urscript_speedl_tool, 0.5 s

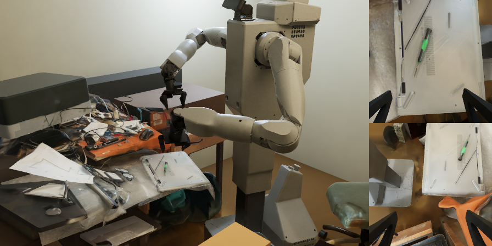R -48 647 2016, 21 81 -55, -93 -1 -37, 89. L -54 736 1662, -14 88 45, 96 1 26, 89. Camera 896, 0 34 94, 100 0 0

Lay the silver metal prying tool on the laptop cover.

speedl(in_tool([0.000, 0.000, 0.000, 0.00, 0.00, 0.00]), a=5) # right
rq_move(0) # right
speedl(in_tool([0.001, -0.001, 0.000, 0.00, 0.00, 0.00]), a=5) # left
rq_move(0) # left
